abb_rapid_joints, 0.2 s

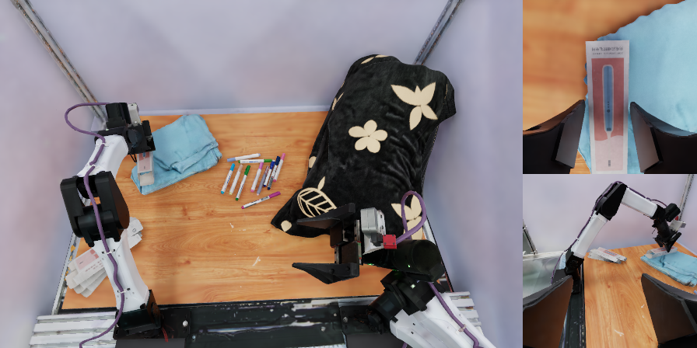R joints 33 34 27 27 -46 15, 127 -67 336, 14 96 24, 99 -14 -1, 81. L joints 11 129 104 -26 0 0, 544 413 62, 59 12 -80, 21 -98 0, 58. Camera -34 21 902, 49 -2 -87, -2 -100 1
T_ROB_R: MoveAbsJ [33.2,33.9,26.9,27.4,-46.4,14.8], vmax, fine, tool0;
T_ROB_R: g_MoveTo 81.2;
T_ROB_L: MoveAbsJ [11.1,129.3,103.8,-26.3,-0.4,-0.5], vmax, fine, tool0;
T_ROB_L: g_MoveTo 58.4;

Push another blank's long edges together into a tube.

T_ROB_R: g_MoveTo 81.9;
T_ROB_L: MoveAbsJ [11.1,117.7,98.3,-32.4,-0.5,0.2], vmax, fine, tool0;
T_ROB_L: g_MoveTo 57.9;
